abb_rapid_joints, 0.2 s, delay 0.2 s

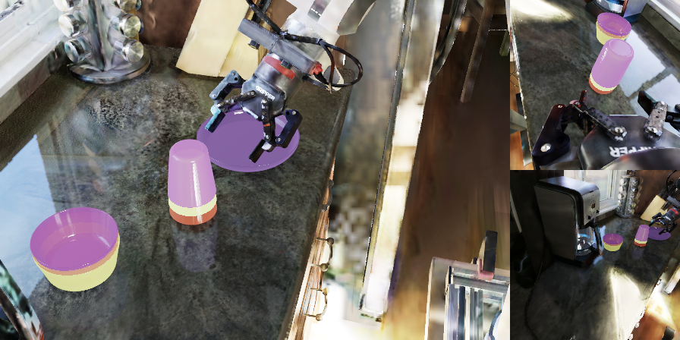R joints -19 20 -32 -122 60 103 21, 453 -257 287, 42 65 -63, 90 -39 19, 88. Camera 188 518 883, 22 -76 -62, -96 -28 0
MoveAbsJ [-19.2,20.0,-32.2,-121.8,60.5,102.8,21.1], vmax, fine, tool0;
g_MoveTo 88.2;

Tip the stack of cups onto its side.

MoveAbsJ [-26.3,32.4,-28.6,-105.0,60.2,81.3,30.5], vmax, fine, tool0;
